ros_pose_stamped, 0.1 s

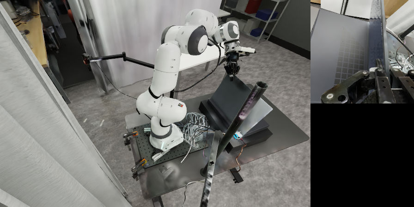R -520 -105 337, 18 70 -69, 94 8 32, 6. Camera 184 469 957, -21 -64 -74, -95 31 0
pose: {position: {x: -0.5203, y: -0.1053, z: 0.3372}, orientation: {x: -0.577, y: -0.715, z: -0.360, w: 0.165}}
gripper: {position: 0.0065}

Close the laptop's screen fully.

pose: {position: {x: -0.5403, y: -0.1040, z: 0.3224}, orientation: {x: -0.555, y: -0.716, z: -0.400, w: 0.139}}
gripper: {position: 0.0000}
